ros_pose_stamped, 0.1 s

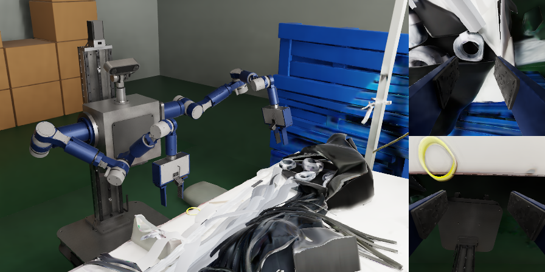R 453 -38 69, 0 0 -100, 7 -100 0, 79. L 466 626 145, 20 14 -97, -97 17 -17, 44. Base. Camera 1630 -939 869, -69 63 -34, 67 74 0
right_pose: {position: {x: 0.4532, y: -0.0385, z: 0.0692}, orientation: {x: 0.999, y: 0.035, z: -0.001, w: 0.002}}
right_gripper: {position: 0.0789}
left_pose: {position: {x: 0.4660, y: 0.6256, z: 0.1446}, orientation: {x: -0.643, y: 0.756, z: -0.012, w: 0.122}}
left_gripper: {position: 0.0436}
base: {forward: 0.0000, left: 0.0000, turn_left: 0.000}

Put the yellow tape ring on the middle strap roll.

right_pose: {position: {x: 0.4532, y: -0.0386, z: 0.0690}, orientation: {x: 0.999, y: 0.035, z: -0.001, w: 0.002}}
right_gripper: {position: 0.0770}
left_pose: {position: {x: 0.4659, y: 0.6256, z: 0.1446}, orientation: {x: -0.643, y: 0.756, z: -0.012, w: 0.122}}
left_gripper: {position: 0.0421}
base: {forward: 0.0087, left: -0.0052, turn_left: -0.001}
